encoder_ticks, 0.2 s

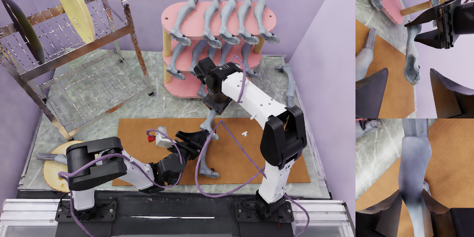R joints 30 107 94 -68 24 71, 344 -147 137, 33 -28 -90, -67 -74 -1, 29. L joints -74 105 36 64 -53 -75, 227 -80 144, 93 -37 -5, -7 -31 95, 67. Camera -184 19 944, 52 -2 -86, 0 -100 3
2392,3263,3116,1272,2320,2852,29,1203,3241,2453,2782,1450,1196,67

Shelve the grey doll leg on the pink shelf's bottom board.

2392,3263,3116,1272,2320,2852,0,1226,3253,2487,2753,1490,1200,68
